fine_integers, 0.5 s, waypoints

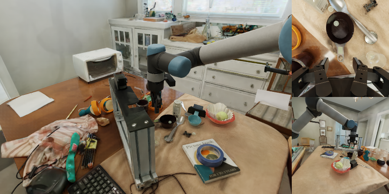R 767 84 131, 1 0 -100, -85 52 0, 50. Camera 302 568 594, 63 -58 -52, -68 -73 -3
76740,8411,13072,-15293,27363,11,4994

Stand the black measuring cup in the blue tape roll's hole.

76834,8378,4310,-15536,27227,-33,5006
